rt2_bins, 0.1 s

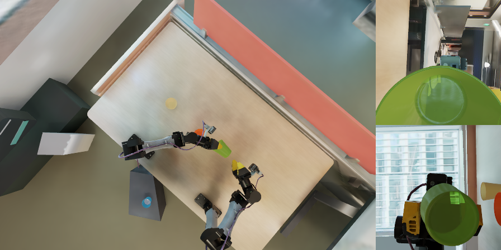R 340 -186 268, 44 90 -1, -1 0 -100, 92. L 343 -48 260, 43 -90 -10, 7 -8 99, 71. Camera 280 123 1300, 4 3 -100, 66 -75 0

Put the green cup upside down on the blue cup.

0 128 128 128 128 128 128 0 128 126 128 127 128 128 67
